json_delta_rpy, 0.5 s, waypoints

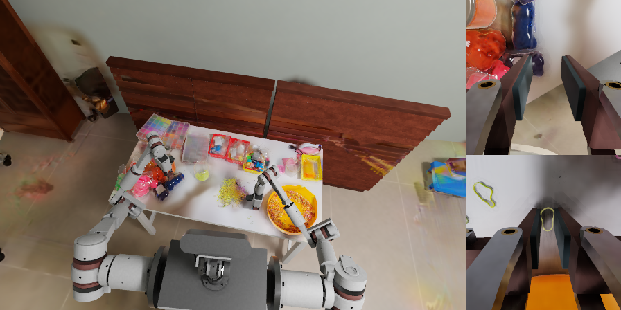R 431 -141 15, 1 1 -100, 100 -4 1, 13. L 475 300 198, 0 -1 -100, -65 -76 0, 27. Camera -104 -37 1333, 54 3 -84, 9 -100 3

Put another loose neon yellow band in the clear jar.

{"right": {"position": {"x": 29.5, "y": 55.1, "z": 43.2}, "rotation": {"roll": 3.9, "pitch": -1.5, "yaw": -7.9}, "grip": 0.00}, "left": {"rotation": {"roll": 0.0, "pitch": 0.0, "yaw": -0.1}, "grip": 0.35}}
